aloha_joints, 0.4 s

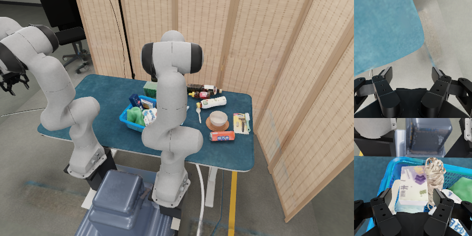R joints 9 4 8 -139 15 108 140, 303 -94 146, -60 8 -80, -3 99 12, 70. L joints 48 -8 27 -130 4 123 137, 125 734 279, 0 0 -100, -94 33 0, 68. Camera -522 -440 1022, 67 22 -71, 31 -95 0
[0.838, -0.135, 0.470, -2.262, 0.072, 2.141, 2.389, 0.80, 0.161, 0.077, 0.146, -2.421, 0.262, 1.890, 2.439, 0.82]

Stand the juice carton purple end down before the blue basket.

[0.837, -0.135, 0.470, -2.262, 0.073, 2.141, 2.389, 0.80, 0.169, 0.092, 0.155, -2.476, 0.289, 1.961, 2.428, 0.82]
